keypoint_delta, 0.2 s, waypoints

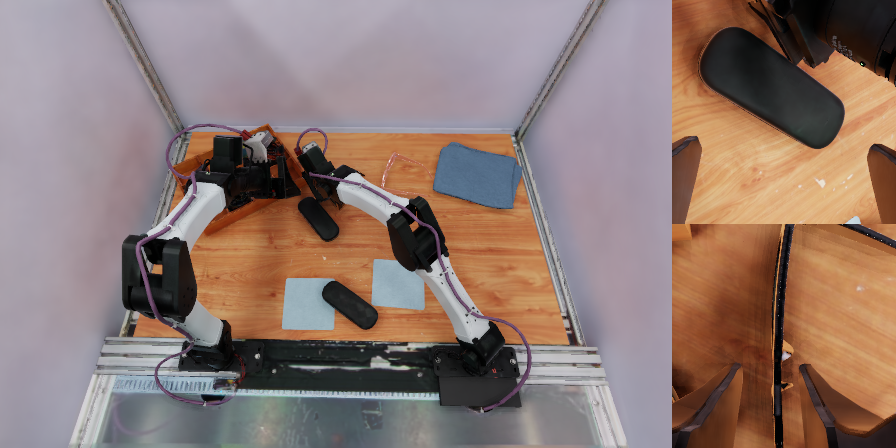R -42 924 651, -15 75 65, 87 -22 45, 30. L -143 791 560, 59 60 54, 80 -48 -36, 84. Camera 957, -1 87 50, 100 1 0

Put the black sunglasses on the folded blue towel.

R499498500503499502496502498 L500500500496503501503498498
